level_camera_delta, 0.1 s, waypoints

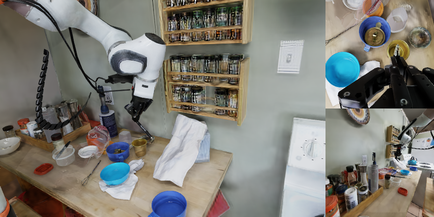R -138 335 787, -33 89 31, 68 -1 73, 9. Camera 547, -3 36 93, 100 8 0

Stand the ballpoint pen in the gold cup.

R492491512503499505491
